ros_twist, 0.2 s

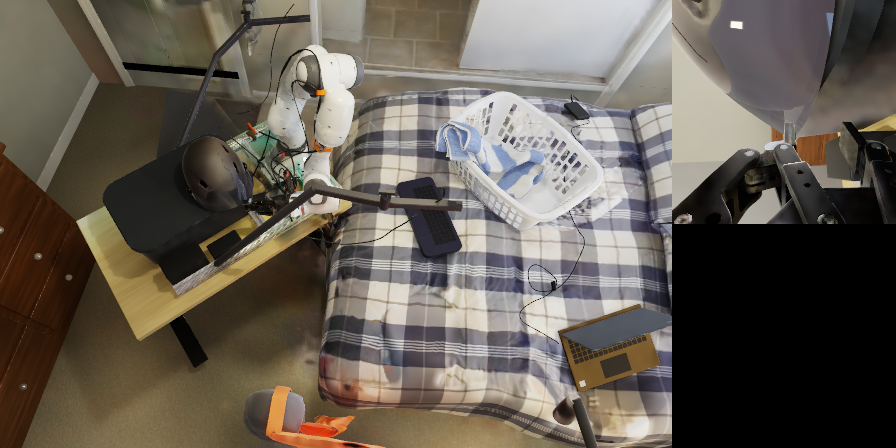R 177 -318 196, -56 -83 -6, 3 5 -100, 35. Camera 1051 -536 1642, -38 27 -88, 58 81 0

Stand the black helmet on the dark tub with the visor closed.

twist: {linear: {x: 0.028, y: 0.017, z: 0.004}, angular: {x: 0.00, y: 0.00, z: 0.00}}
gripper: {position: 0.035}
